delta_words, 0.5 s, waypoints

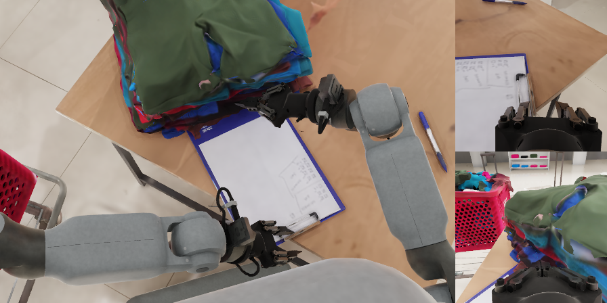R 22 920 464, -84 47 27, 30 0 95, 0. L 143 1020 182, 70 70 15, 30 -9 -95, 44. Camera 1039, 0 93 36, 100 0 0

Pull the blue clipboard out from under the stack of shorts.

R right 0 L right 17 down 1 near 46 tipnear 3 cw 3 tipright 1 close 4
